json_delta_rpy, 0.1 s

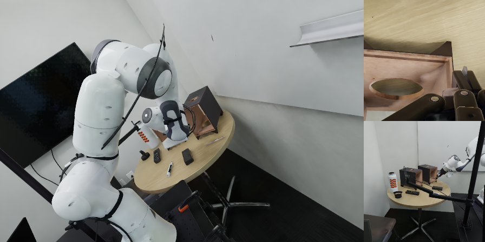R 472 -326 120, 56 -31 -77, 49 87 1, 4. Camera -583 -255 579, 94 -8 -34, -26 -80 -54

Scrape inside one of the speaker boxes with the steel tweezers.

{"arm": {"position": {"x": -0.1, "y": 0.4, "z": 15.2}, "rotation": {"roll": -0.5, "pitch": -0.9, "yaw": 0.0}, "grip": 0.00}}
